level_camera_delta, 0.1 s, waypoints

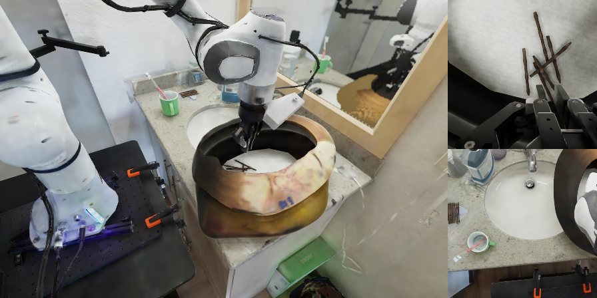R 83 450 485, -1 100 -1, -65 -1 -76, 16. Camera 565, 2 69 72, 100 -3 0

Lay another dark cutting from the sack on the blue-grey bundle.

R510532494501466499499
